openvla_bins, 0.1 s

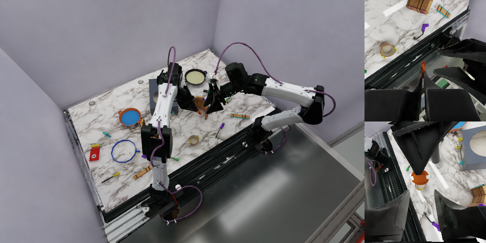R 117 -73 882, -88 42 22, -15 -69 71, 52. L 63 -65 879, 57 25 78, 75 -56 -36, 3. Camera 940, 0 -53 -85

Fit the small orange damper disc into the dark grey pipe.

128 128 128 127 128 128 159 128 128 128 128 128 128 0
